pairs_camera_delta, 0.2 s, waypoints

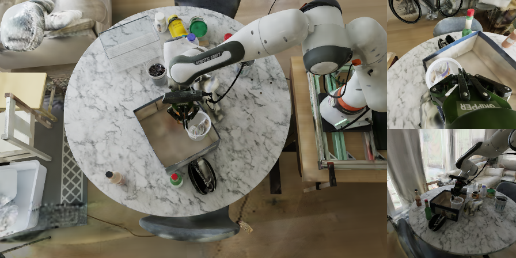R -32 -14 1165, 11 87 49, -99 7 10, 6. Camera 1232, 0 -30 -95

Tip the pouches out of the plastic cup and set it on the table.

position x=-3 y=+1 z=+4 rotation rx=-0.4 ry=-0.6 rz=-0.7 grip=-6
